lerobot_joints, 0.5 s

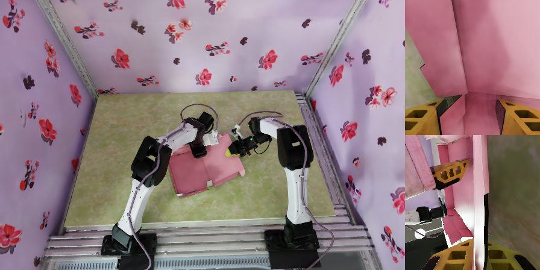R joints 9 134 92 -64 -63 -17, 355 -93 53, -27 86 -43, 13 -41 -90, 2. L joints -34 131 103 -51 -3 40, 406 39 20, 19 -6 -98, -95 -28 -16, 45. Camera -150 43 986, 55 -2 -84, -3 -100 1
{"right_j1.pos": 9.4, "right_j2.pos": 133.7, "right_j3.pos": 92.1, "right_j4.pos": -64.0, "right_j5.pos": -63.2, "right_j6.pos": -17.0, "right_grip.pos": 2, "left_j1.pos": -34.4, "left_j2.pos": 131.1, "left_j3.pos": 103.1, "left_j4.pos": -50.6, "left_j5.pos": -3.3, "left_j6.pos": 39.9, "left_grip.pos": 49}

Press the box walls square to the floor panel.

{"right_j1.pos": 9.3, "right_j2.pos": 133.6, "right_j3.pos": 91.7, "right_j4.pos": -63.5, "right_j5.pos": -63.5, "right_j6.pos": -16.9, "right_grip.pos": 0, "left_j1.pos": -34.3, "left_j2.pos": 129.9, "left_j3.pos": 103.1, "left_j4.pos": -51.8, "left_j5.pos": -2.1, "left_j6.pos": 39.5, "left_grip.pos": 49}
